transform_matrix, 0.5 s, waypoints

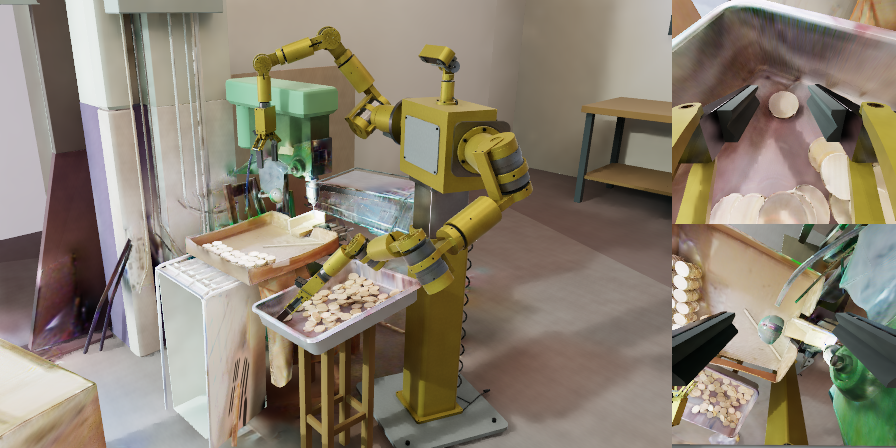R 441 -453 906, -1 -2 -100, -69 -72 2, 91. L 522 78 566, 43 -49 -76, -71 -70 5, 51. Camera 926 1687 1468, -31 -89 -34, -94 33 0
right matrix: 0.719 -0.695 -0.012 0.441 -0.695 -0.719 -0.017 -0.453 0.003 0.020 -1.000 0.906; gripper: 0.091
left matrix: 0.559 -0.708 0.432 0.522 -0.514 -0.704 -0.489 0.078 0.651 0.052 -0.758 0.566; gripper: 0.051

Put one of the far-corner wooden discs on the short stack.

right matrix: 0.719 -0.694 -0.013 0.440 -0.695 -0.719 -0.017 -0.455 0.003 0.021 -1.000 0.905
left matrix: 0.561 -0.707 0.431 0.521 -0.509 -0.705 -0.493 0.079 0.653 0.057 -0.756 0.556; gripper: 0.052
